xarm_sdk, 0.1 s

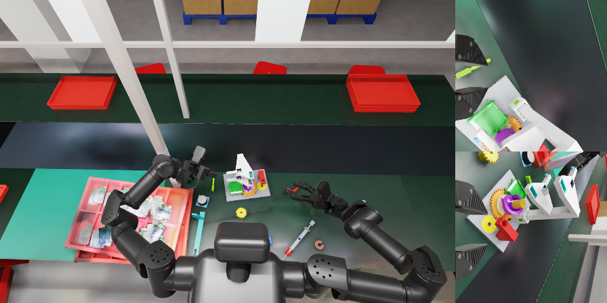R 420 -263 183, 55 65 -53, 76 -64 0, 43. L 506 138 167, 40 -31 -86, -49 -87 8, 30. Camera -89 12 1319, 53 3 -85, 3 -100 -2
right.set_servo_cartesian([420.3, -263.4, 183.2, -180.0, -58.1, 49.9])
right.set_gripper_position(336)
left.set_servo_cartesian([506.1, 137.7, 167.3, 174.6, -29.9, -26.6])
left.set_gripper_position(239)

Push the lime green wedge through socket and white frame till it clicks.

right.set_servo_cartesian([420.1, -263.5, 183.3, -179.9, -58.1, 49.7])
right.set_gripper_position(344)
left.set_servo_cartesian([498.2, 148.8, 142.2, 174.9, -26.8, -21.4])
left.set_gripper_position(244)
